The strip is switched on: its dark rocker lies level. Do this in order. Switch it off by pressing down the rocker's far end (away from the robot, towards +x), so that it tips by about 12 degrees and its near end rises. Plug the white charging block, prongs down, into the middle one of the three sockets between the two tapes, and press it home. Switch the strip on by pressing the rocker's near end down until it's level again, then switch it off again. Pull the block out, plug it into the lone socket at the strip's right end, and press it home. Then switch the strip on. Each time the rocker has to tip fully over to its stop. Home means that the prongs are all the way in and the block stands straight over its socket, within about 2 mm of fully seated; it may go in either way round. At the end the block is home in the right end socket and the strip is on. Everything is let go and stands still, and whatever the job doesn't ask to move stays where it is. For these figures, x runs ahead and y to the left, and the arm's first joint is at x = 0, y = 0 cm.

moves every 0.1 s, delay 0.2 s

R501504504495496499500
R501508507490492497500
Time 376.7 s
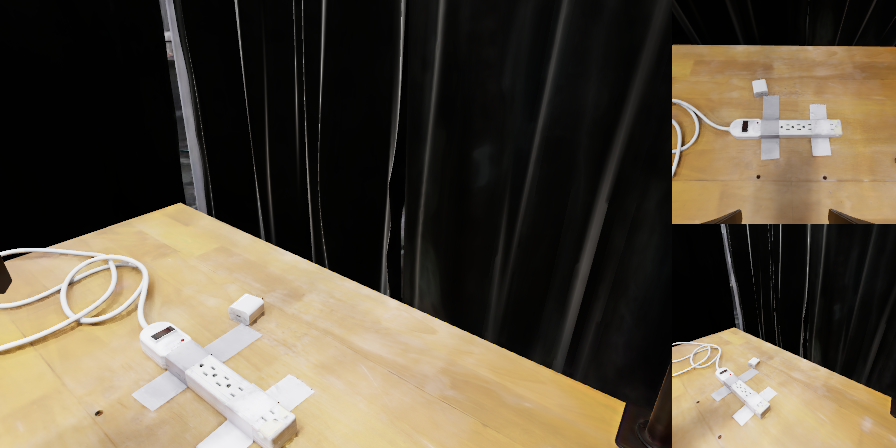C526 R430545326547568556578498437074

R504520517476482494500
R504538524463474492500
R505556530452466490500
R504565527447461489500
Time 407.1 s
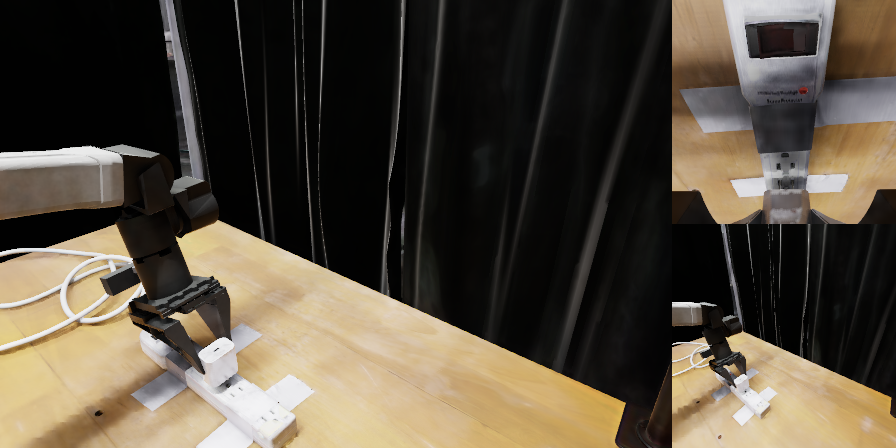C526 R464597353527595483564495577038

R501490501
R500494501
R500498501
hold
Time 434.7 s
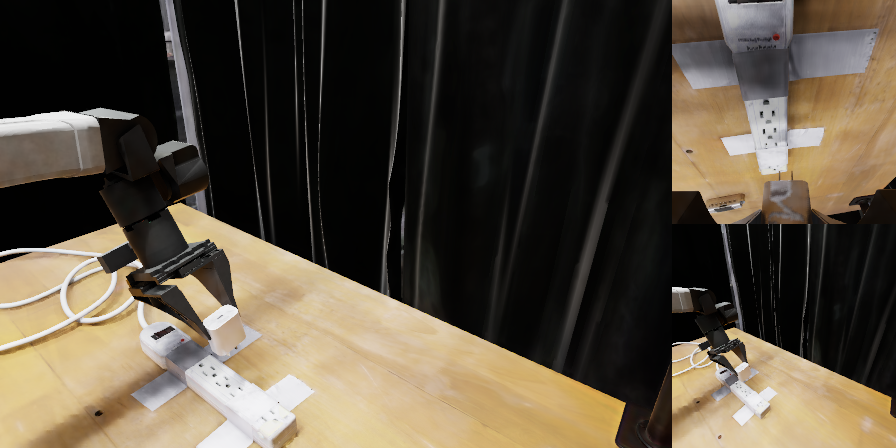C526 R468583352540590484562487577039

R503496502
R503496502
R502498501
hold
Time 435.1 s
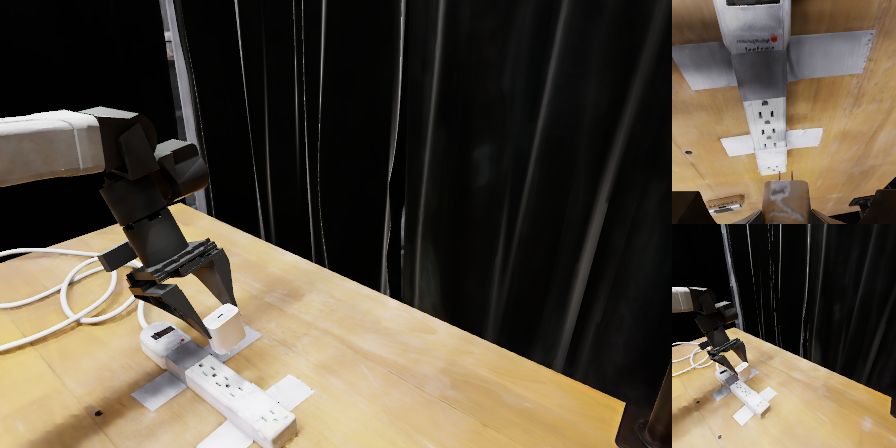C526 R468583353540590485562486577038

hold
hold
R505503495498500502490
R509505490498500503490
R520509476496500507490
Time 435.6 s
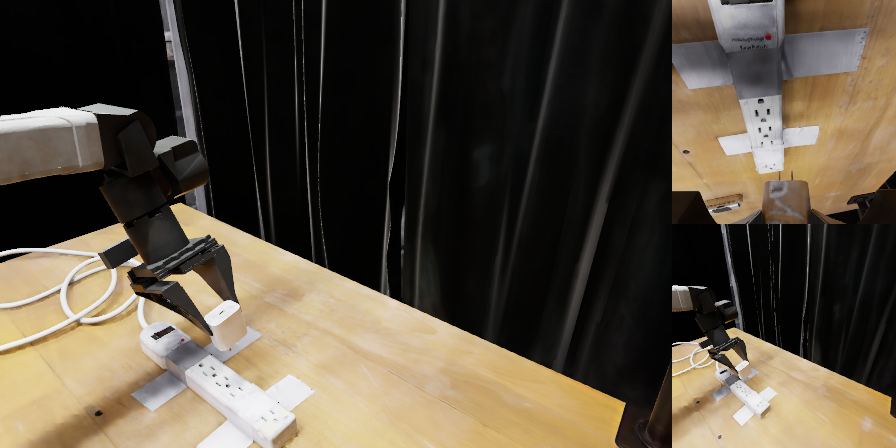C526 R468582353540590485562485577038

R527512463495499511490
R526517465495498511490
R519519471495496511490
R506517486496495508490
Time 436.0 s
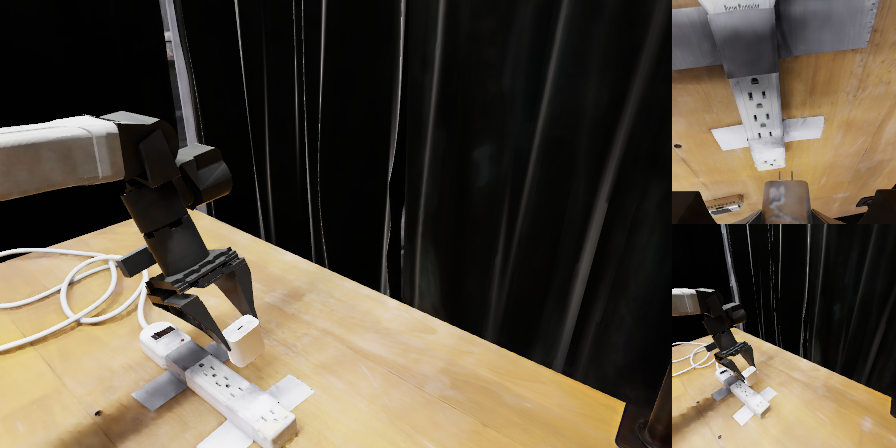C526 R476584347536592484566487574038

R497517496496494507490
R492516502497494506490
R494514503498495504490
R495512503498495504490
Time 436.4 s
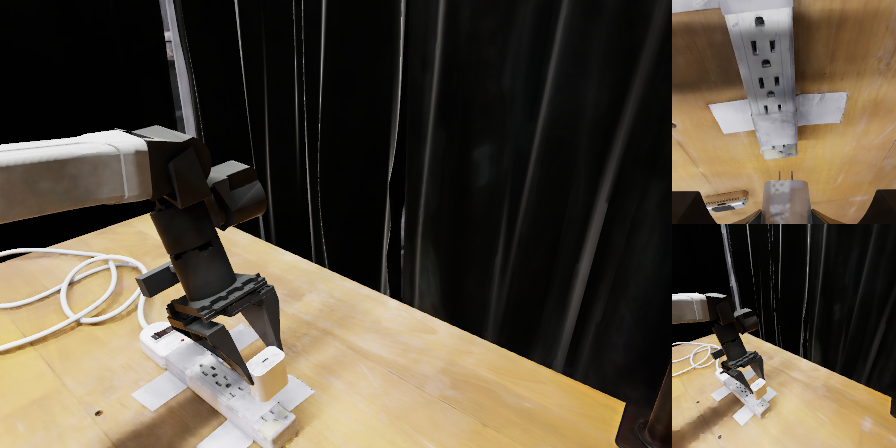C526 R482587339531593481567492574038

R495508504499496503490
R497507503499496502490
R498508502499496502490
R497508502499496502490
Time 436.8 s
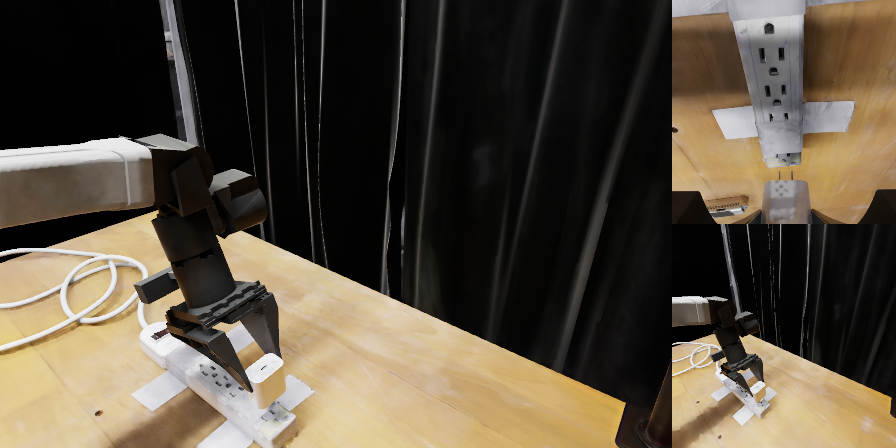C526 R482590339530593481566494575038

R497505502499497502490
R497502502500497502490
R497501502500497501490
R497501502500497501490
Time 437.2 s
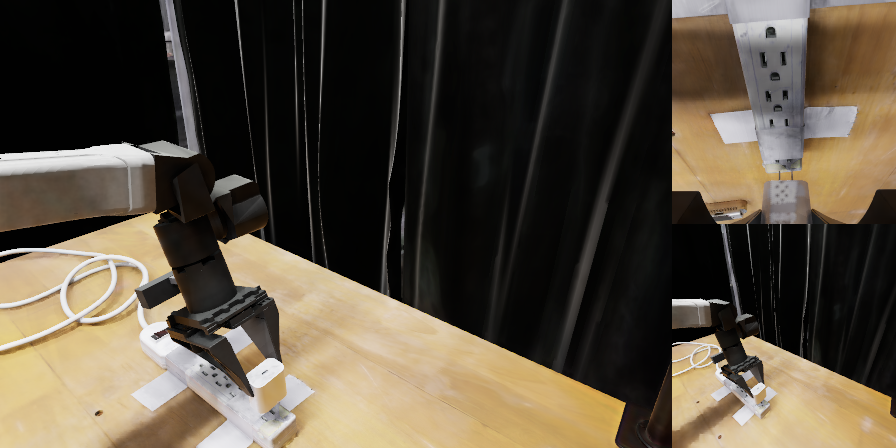C526 R482591339530594481565495575038

R497500501499497501490
R497496502
R499493503
R499493503
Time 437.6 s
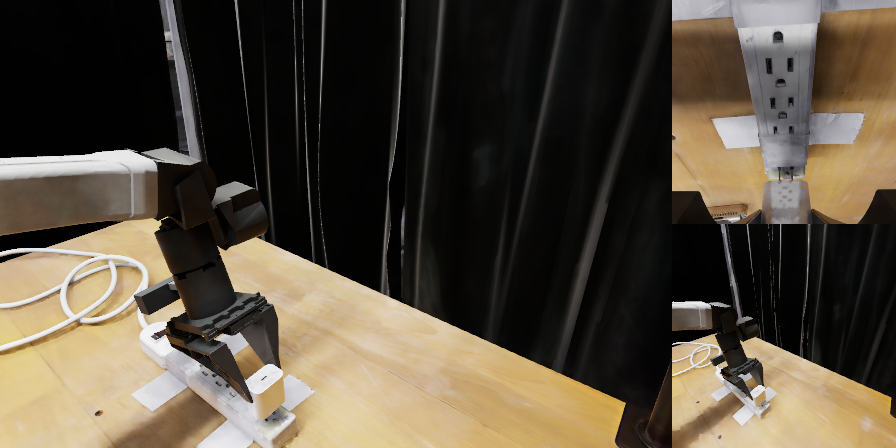C526 R481594339529594480565497576038

R499493502
R499493502
R499493501
R499494501
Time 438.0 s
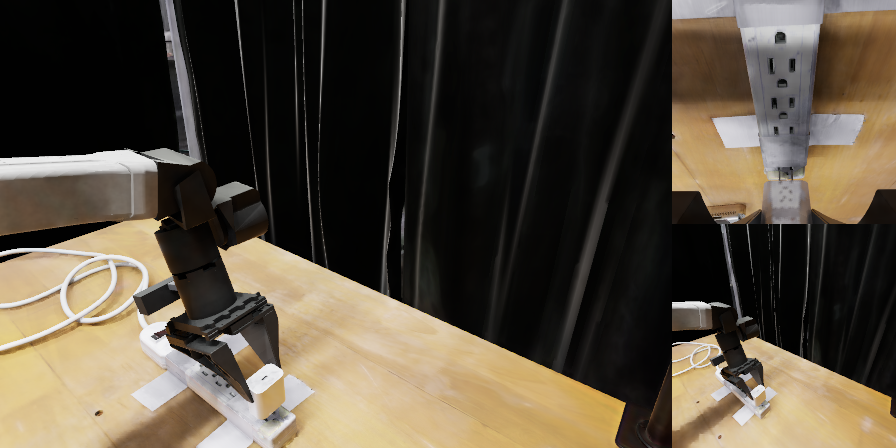C526 R481594339529594480564497577038

R500494500
R500494500
R500496500
R499498500
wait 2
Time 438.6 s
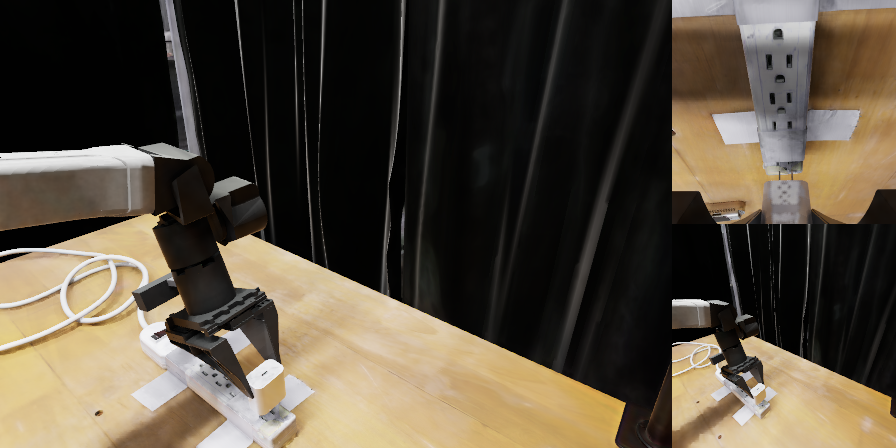C526 R481592339529594481564496577038

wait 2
R500501500
R500502500
R499503501
R499504501
R499503501
R500502501
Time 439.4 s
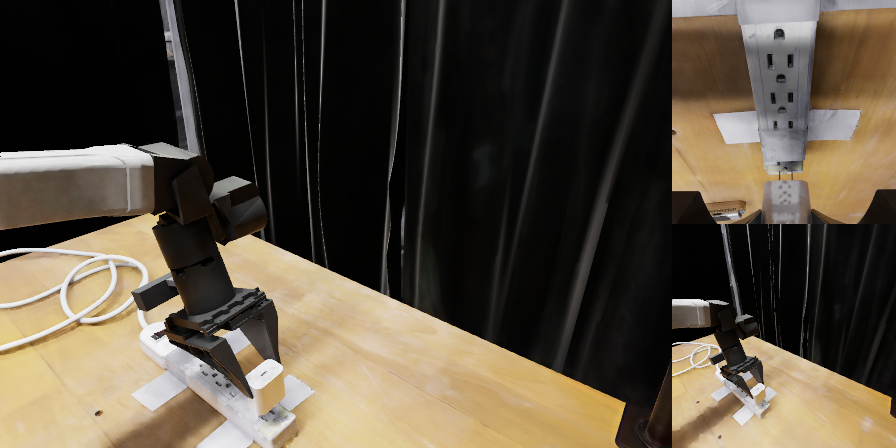C526 R481592339529594480564496577038

R501501502
R501501502
R501501502
R501501502
R501501502
hold
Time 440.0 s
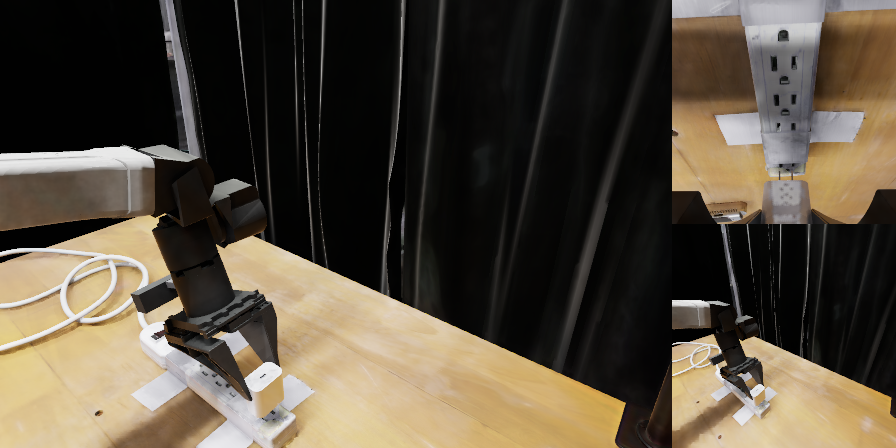C526 R481593338529594480564497577038

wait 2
R498513499498500502490
R496526497496500504490
R497525497496500504490
R496524497496500504490
R496524497496500504490
R496524497496500504490
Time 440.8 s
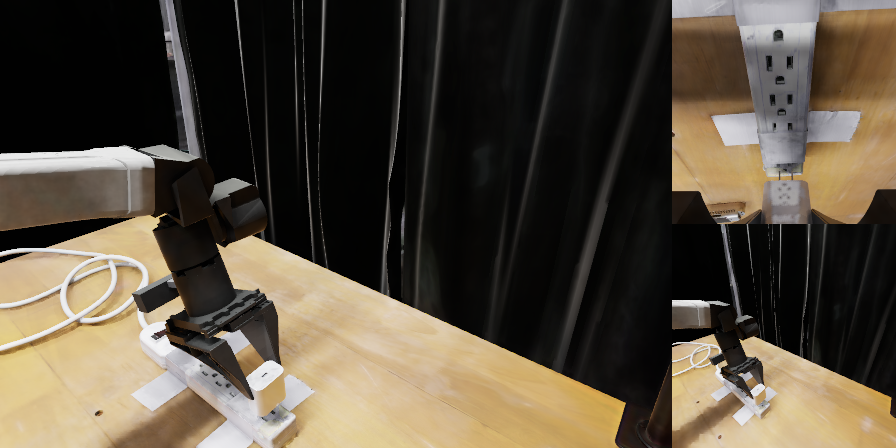C526 R481593339529594481564496577038

R496524497496500504490
R496524497496500504490
R496522497496500503490
R497516498497500502490
R497512497498501503490
R497512497498501503490
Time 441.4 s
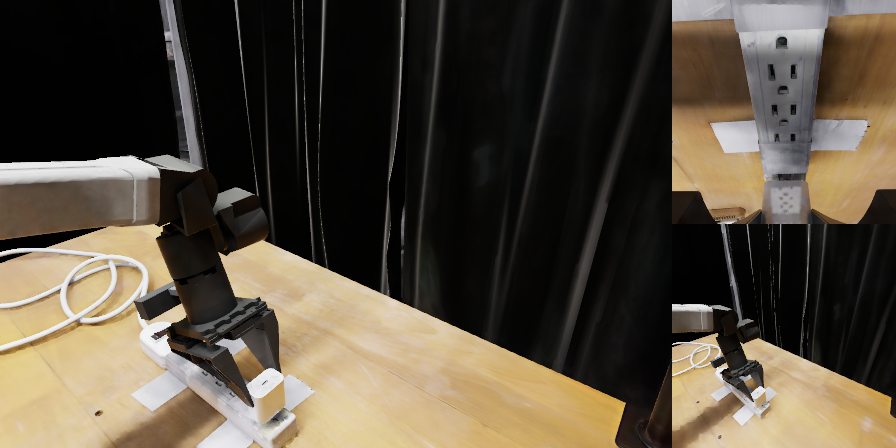C526 R481595339529594479563498577038

R497512497498501503490
R497511497498501503490
R497511497499501503490
R498511497499501503490
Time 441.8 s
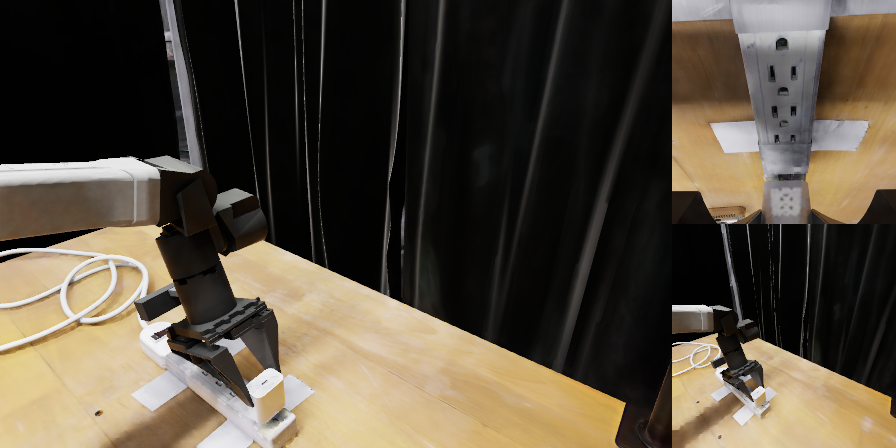C526 R481596339529593478563498577038

R498511496499501503490
R498511497499501503490
R496515498499500505490
R495520498499500506490
R492528498498500509490
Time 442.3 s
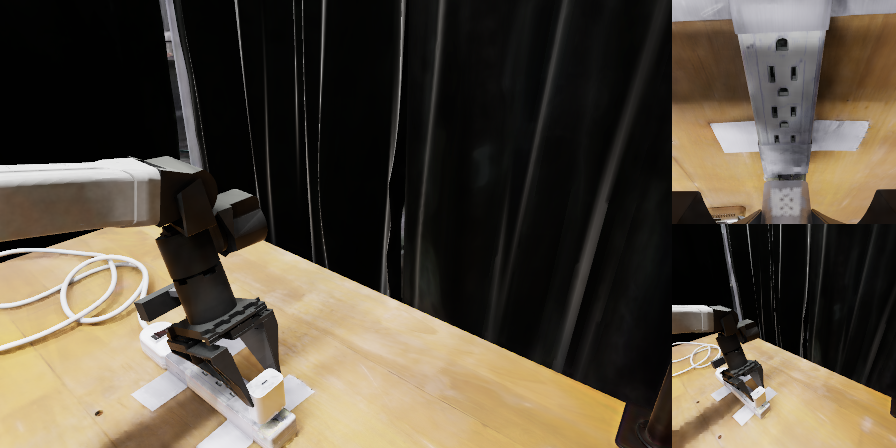C526 R481596339530593478563498577038

R489536498498500512490
R487540499498500513490
R485544498499500514490
R484547498499500514490
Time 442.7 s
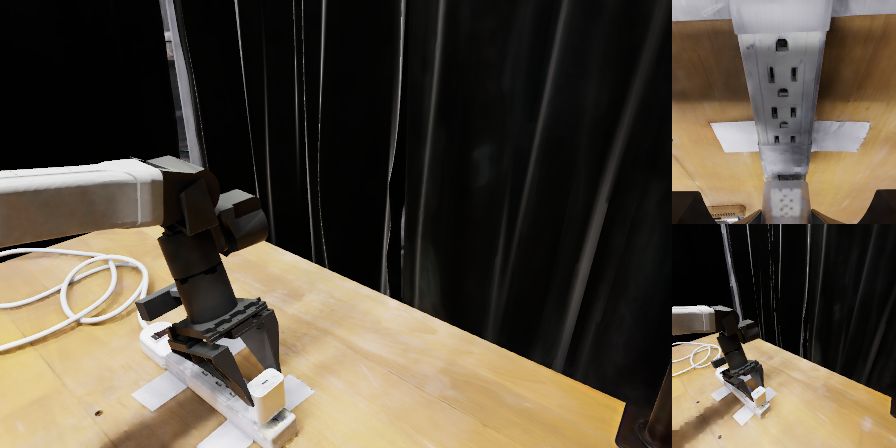C526 R481596339529593476563500577038

R482550497499500515490
R481553497499501516490
R479556497499501517490
R477558496499501518490
R476561496499501519490
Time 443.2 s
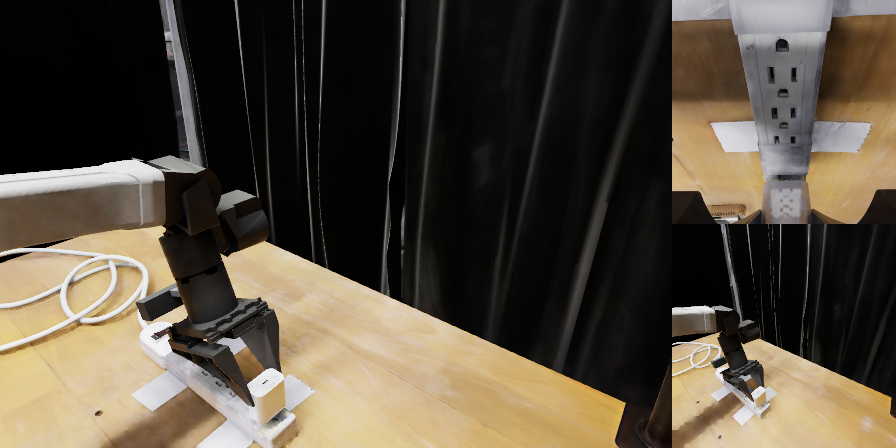C526 R481596339529593476563501577038

R474564496499501520490
R472567495499501521490
R471561494500501522490
R469564494500501523490
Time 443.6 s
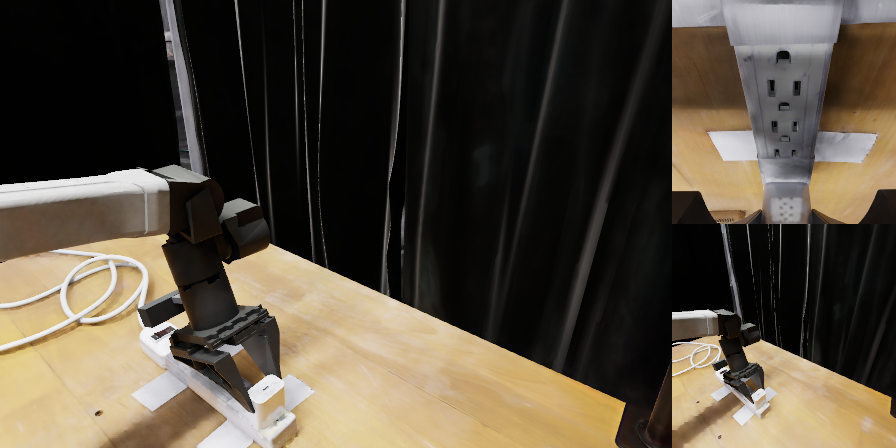C526 R481599339528593475563502577038

R465570493500502525490
R461577492499502528490
R462575493500502527490
R462574492500502527490
R475550496501501519490
R489523500502500510490
R495510501503500505490
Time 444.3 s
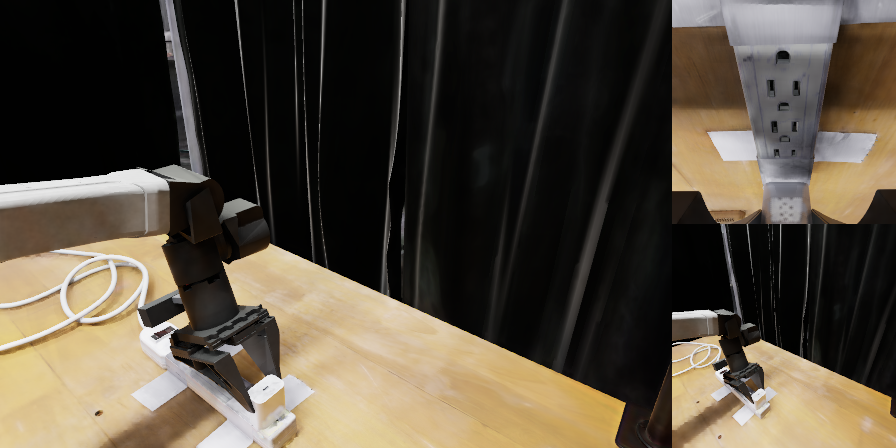C526 R481599339528593475563502577038

R500497501503500502490
R500498501503500502490
R500499501503500502490
R500499501503500502490
R500499501503500502490
R499499501503500502529
R500499501503500502529
R499499501503500502528
R502495499502500500508
R504493498
R506489498
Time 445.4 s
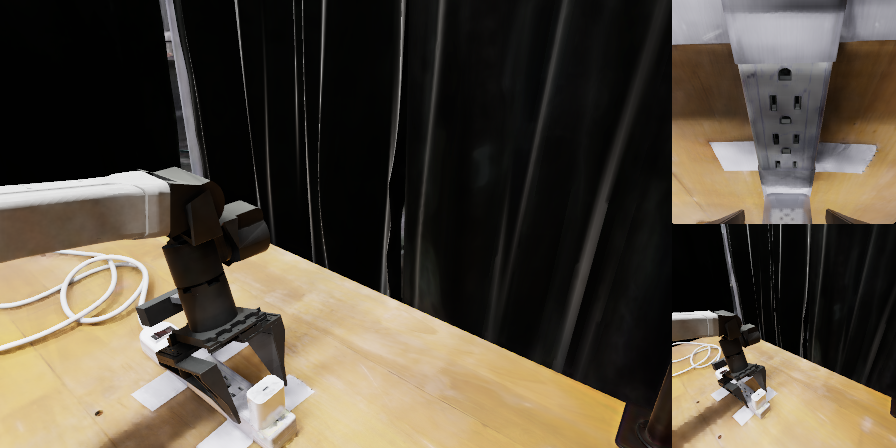C526 R479601340524594477563503577068

R507486500501500497500
R506487500501500497500
R504486502501500497500
R502488501
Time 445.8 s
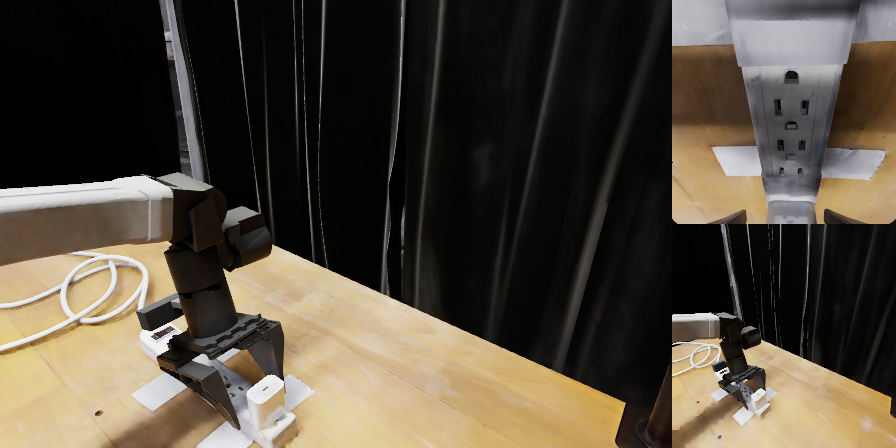C526 R480602339523594477564503577066

R498484505501499497500
R492483507501499497500
R479480513501498497500
R469475521502497496500
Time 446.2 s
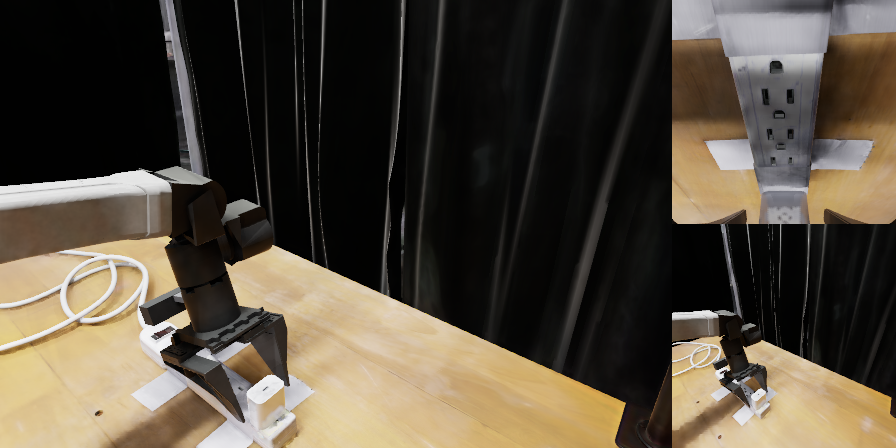C526 R481600340525594478564501577066

R452476534503494496500
R438480543504492495500
R428488546504491496500
R426493544504491497500
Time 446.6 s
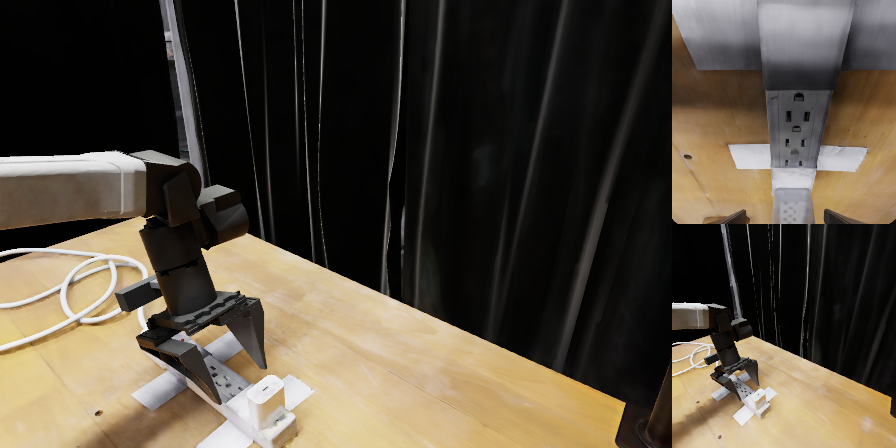C526 R471595345526594479560501580066

R433498540504493497500
R438500535504494497500
R455503524504497497500
R468506515503499498500
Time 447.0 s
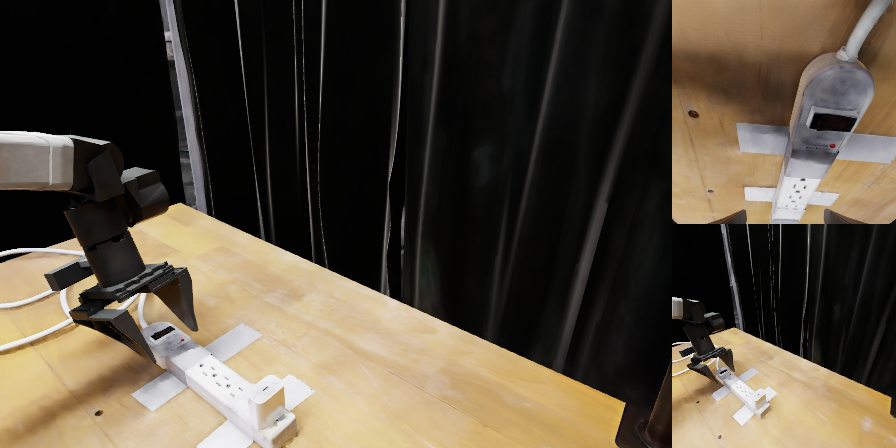C526 R447595359529594484548500588066

R483505508503501498500
R492504504503503498500
R494503503502503498500
R493503502
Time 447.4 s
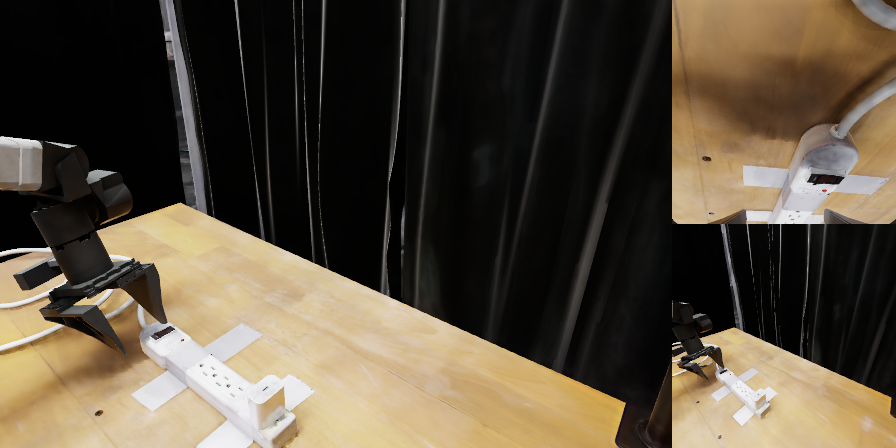C526 R437597365531594487544498590066

R493503502
R494504502
R492505502
R491506503
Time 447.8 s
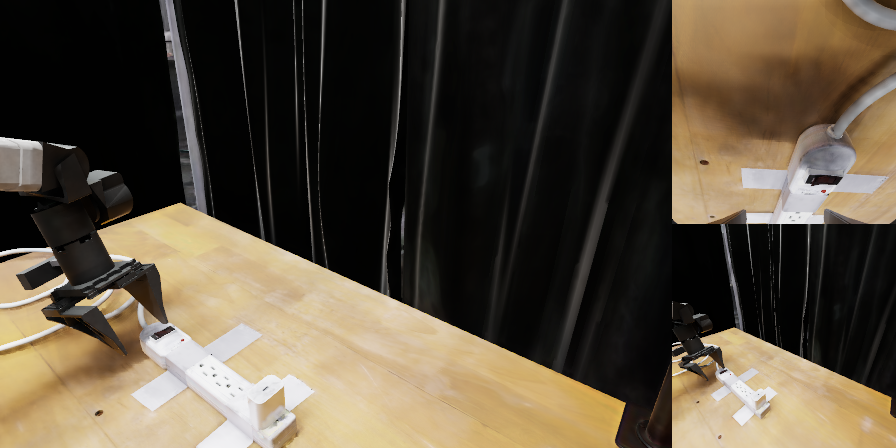C526 R437597365531594488546497589066

R491506503
R491506503
R493506502
R494506502
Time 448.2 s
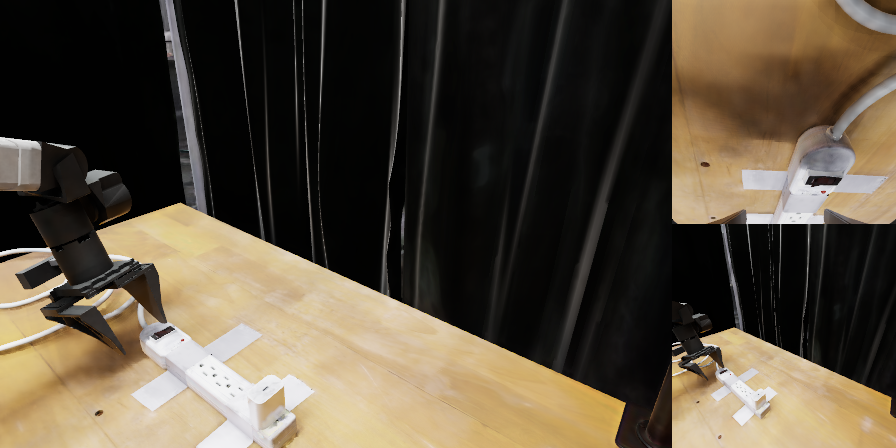C526 R436597365531594488547496588066

R494506502
R494506502
R495506501
R497506500
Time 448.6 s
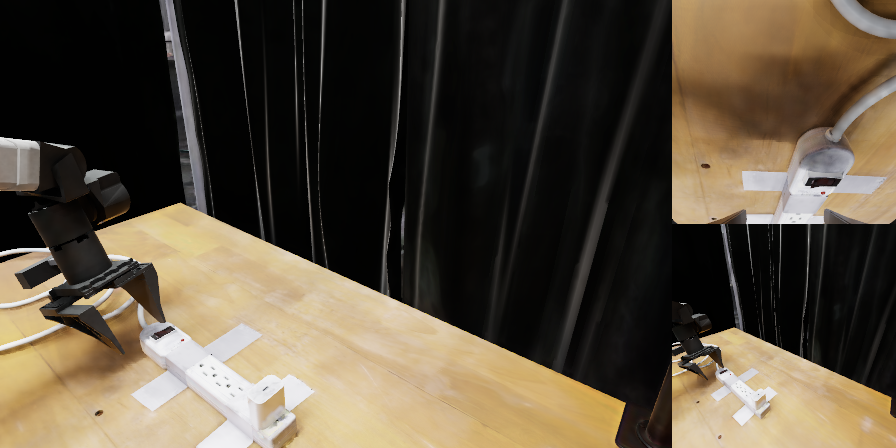C526 R436597366531594488547496588066

R499506498
R501506497
R501506496
R500506496
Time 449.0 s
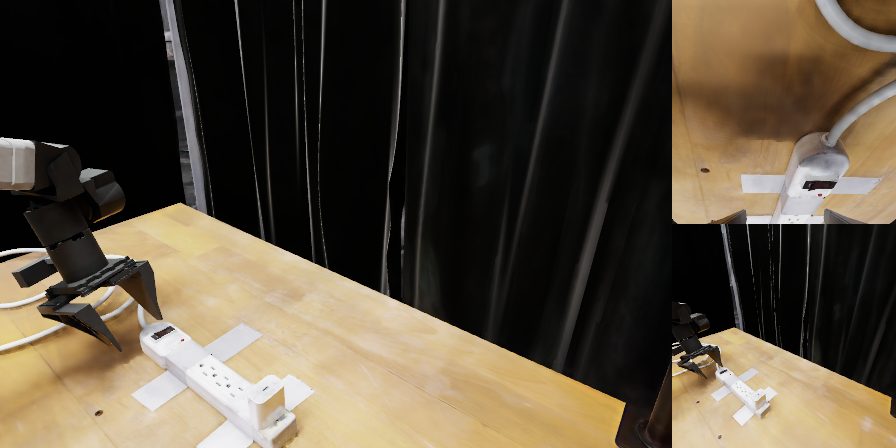C526 R434597367532594489547494588066

R500506497
R500505498
R500503499
hold
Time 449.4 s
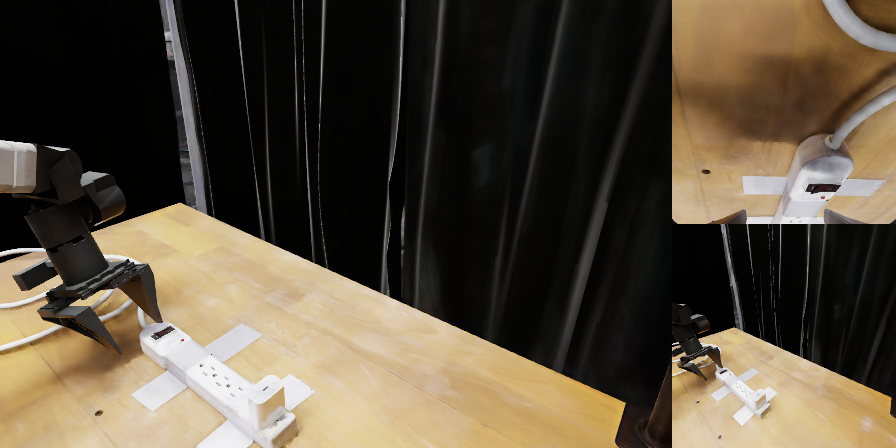C526 R434599366532594488547495588066

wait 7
R500504499499499501500
R500510497498499501500
R499517496496499502500
R497523495495499502500
R497524495494499502500
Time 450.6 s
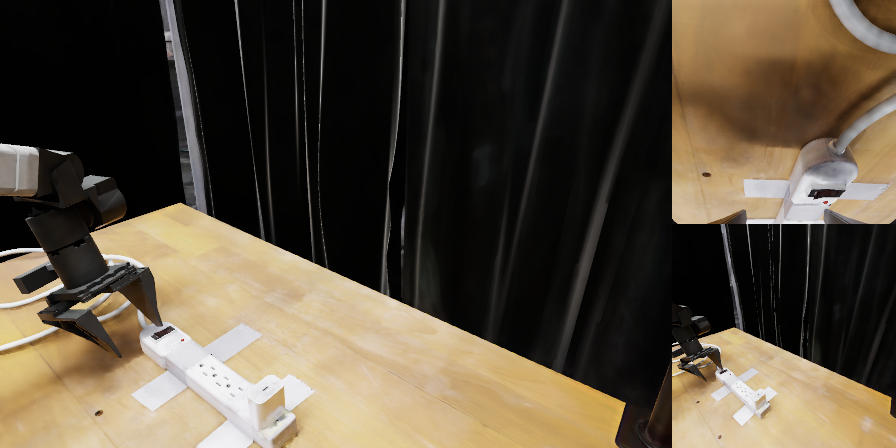C526 R434600366532594487547496588066

R498523495495500502500
R497521495496500503500
R496521496496500504500
R497521496497500504500
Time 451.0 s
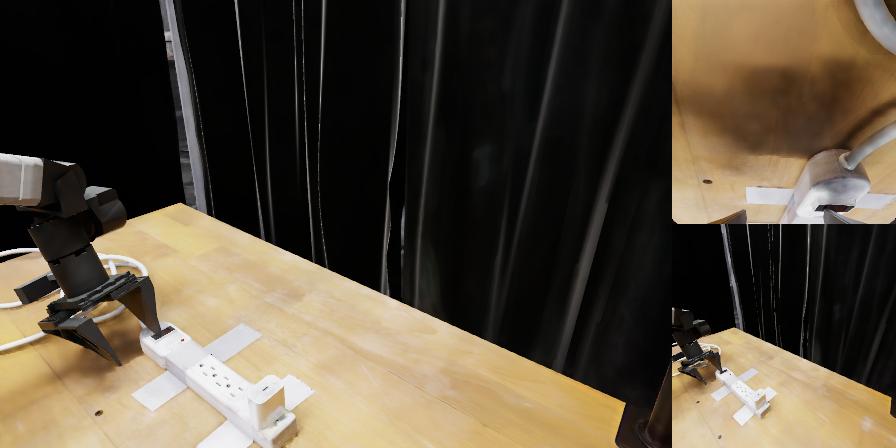C526 R434602365534593484546499589066

R496521496497500505500
R496521496497500505500
R496521496497500505500
R496521496497500505500
R496521496497500505500
R497512498499500505500
R497503500500500504500
R494487497503500503500
R490471495505500503500
R487467490505500503500
R485462489506500502500
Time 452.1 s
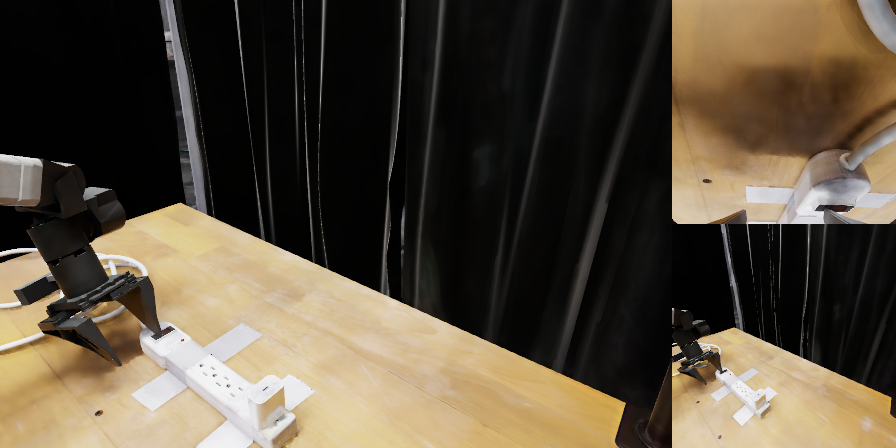C526 R434602364534593484546499589066

R489466494507500502500
R492472500507500501500
R494480505506500501500
R494485505505500502500
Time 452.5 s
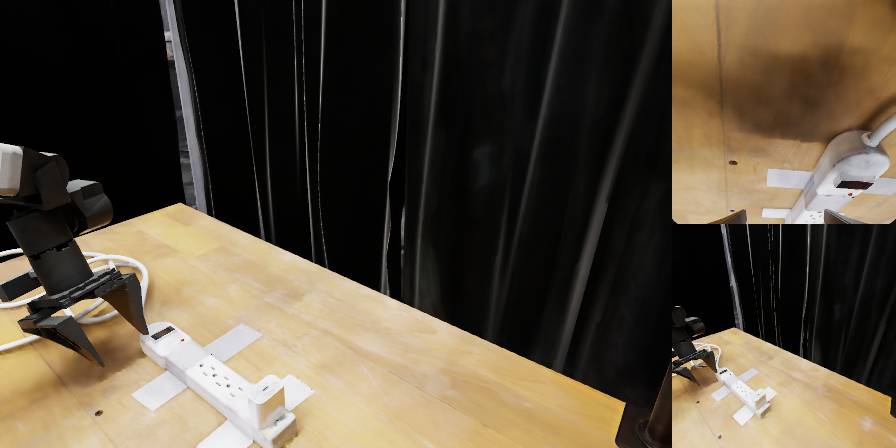C526 R432597359533593483546500589066

R494485505505500502500
R495485505505500502500
R495485504505500501500
R497486504504500500500
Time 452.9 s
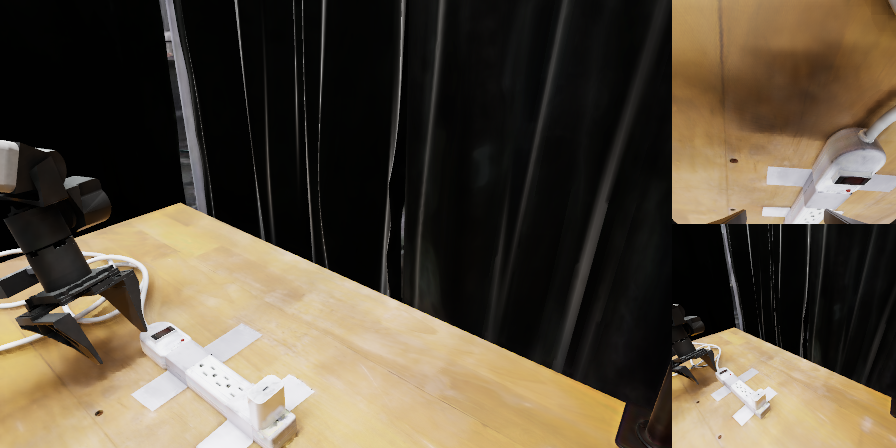C526 R432596360533593484546499589066

R498491502
hold
R500503498
R501504498
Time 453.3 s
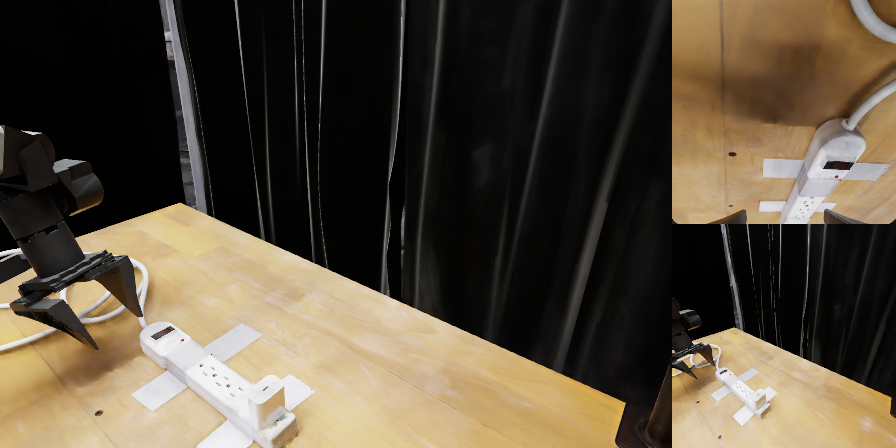C526 R430592361533594489546495589066

R501504498
R501503498
R501503498
R501503498
R501503498
R500503498
R500503499
R500503499
R500503498
R500503499
R500503499
R500503499
R500503499
R500503499
R500503499
R500503499
R500503499
R501502499
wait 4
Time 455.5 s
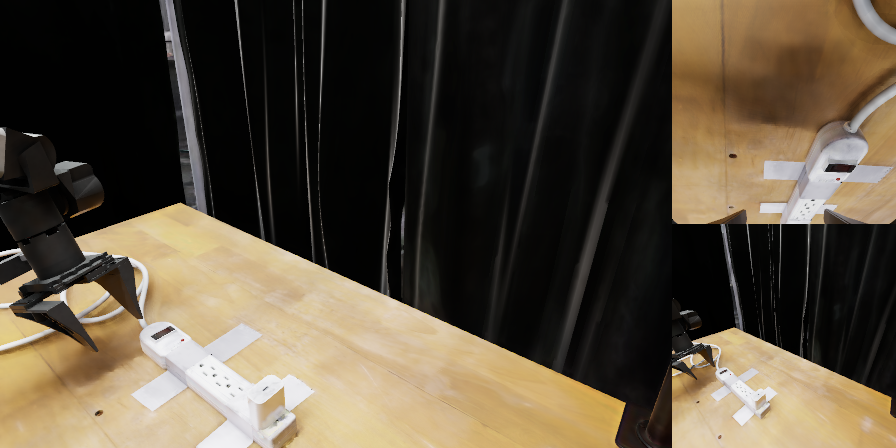C526 R430593361532594488546495589066

hold
hold
hold
hold
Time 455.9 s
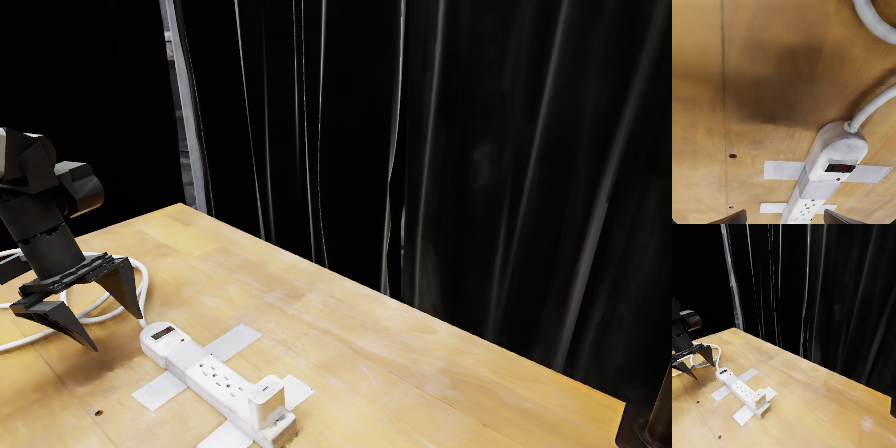C526 R430593361532594488546495589066

done
